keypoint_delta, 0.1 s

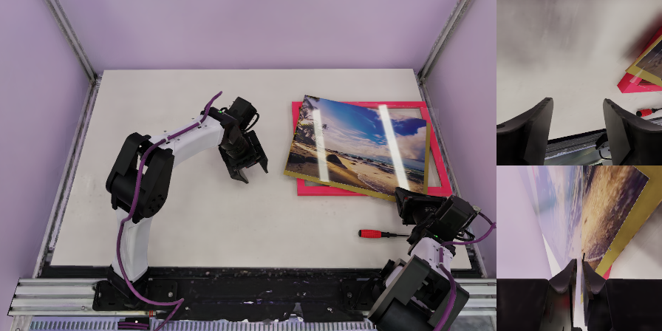R 396 887 430, 11 51 85, 0 86 -51, 5. L 6 902 500, 32 94 11, 88 -34 34, 57. Camera 968, -1 86 50, 100 1 0

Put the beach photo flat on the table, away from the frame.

R497479493489474511487468522 L500500500496501498504498502
